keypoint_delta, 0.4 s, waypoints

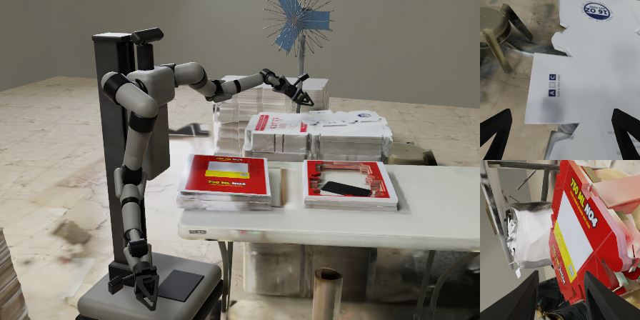R -254 896 1250, 37 33 -87, -14 94 30, 40. L 334 584 2414, 85 53 6, 12 -7 -99, 89. Camera 726, 0 34 94, 100 0 0

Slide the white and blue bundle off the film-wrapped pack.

R493513510499518503498507505 L500500500501500495500500504
